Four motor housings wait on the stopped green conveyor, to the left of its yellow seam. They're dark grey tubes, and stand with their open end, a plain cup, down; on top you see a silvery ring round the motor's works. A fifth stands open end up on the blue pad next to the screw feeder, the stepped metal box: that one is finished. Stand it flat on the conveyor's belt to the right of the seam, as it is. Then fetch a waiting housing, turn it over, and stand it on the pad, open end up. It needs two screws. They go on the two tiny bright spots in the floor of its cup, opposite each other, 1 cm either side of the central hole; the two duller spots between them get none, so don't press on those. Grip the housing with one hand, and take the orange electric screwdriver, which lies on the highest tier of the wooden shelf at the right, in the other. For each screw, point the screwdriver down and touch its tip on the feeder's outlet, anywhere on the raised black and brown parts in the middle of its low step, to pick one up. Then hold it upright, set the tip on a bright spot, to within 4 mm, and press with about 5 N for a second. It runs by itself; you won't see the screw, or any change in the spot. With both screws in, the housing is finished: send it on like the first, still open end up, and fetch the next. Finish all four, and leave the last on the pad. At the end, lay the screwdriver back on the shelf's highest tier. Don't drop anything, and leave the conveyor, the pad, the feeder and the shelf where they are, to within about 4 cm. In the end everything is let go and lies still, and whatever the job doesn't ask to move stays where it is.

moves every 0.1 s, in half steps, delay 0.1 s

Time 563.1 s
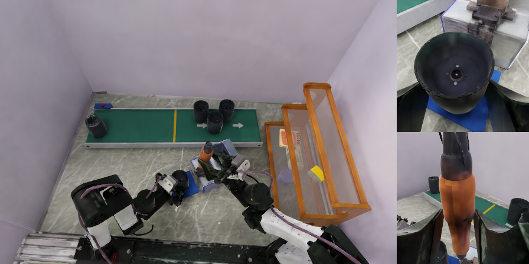C557 R506677343434465566571498570037 L485735341565515574575500434069

R438464470504482506490
R414482471500476502490
R433494486498484500490
R431504492496484496490
R427502489496484498490
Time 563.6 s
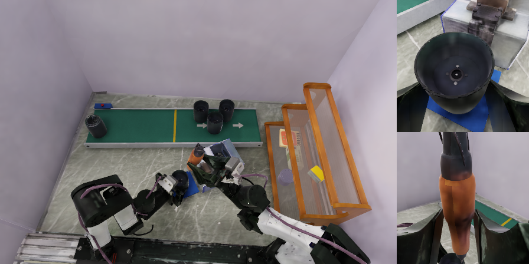C557 R496672337428461557563498578037 L485735341565515574575500434069

R437494492498486500490
R446516499496490494490
R465536510492496493490
R473540516491500491490
R473542516491500491490
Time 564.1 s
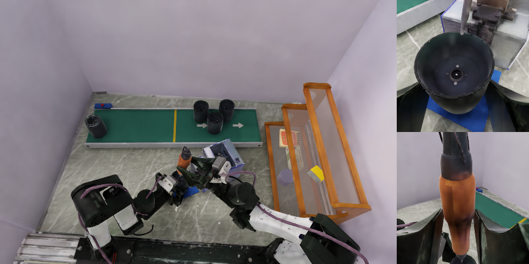C557 R487676336423466554557499582037 L485735341565515574575500434069

R475532512494498492490
R477526510496500494490
R479520509496500496490
R482512507
R485506509498500498490
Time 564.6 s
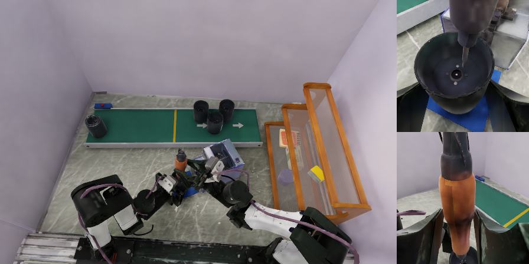C557 R484683337420473554557500582037 L485735341565515574575500434069

R487504509
R485506509498500498490
R483512511
R485510509
R486506507
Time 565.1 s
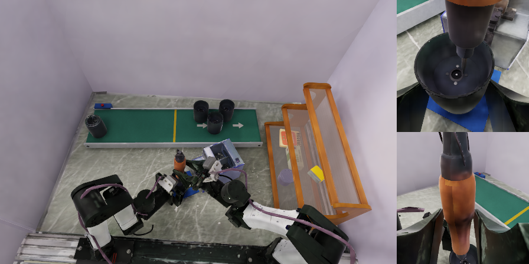C557 R483686338420476555556500583037 L485735341565515574575500434069

R490498505
R490490505
R492490505
R492490505
R492490503
R494492502
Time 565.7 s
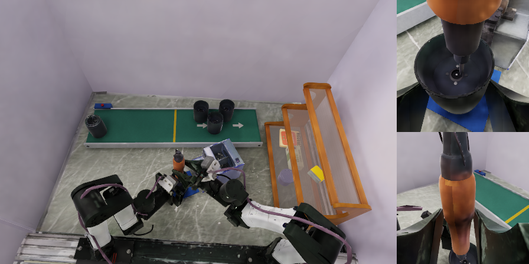C557 R482687338420477555556500583037 L485735341565515574575500434069

R496492500
R500494502
R502496502
hold
hold
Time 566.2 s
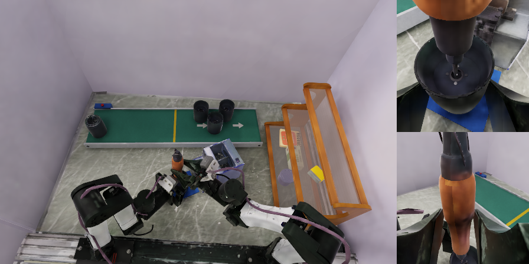C557 R482686338420476554556500583037 L485735341565515574575500434069

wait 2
R498506500498500498490
R494512500496500496490
R492518501496498494490
R492518501496498494490
R494518500496498494490
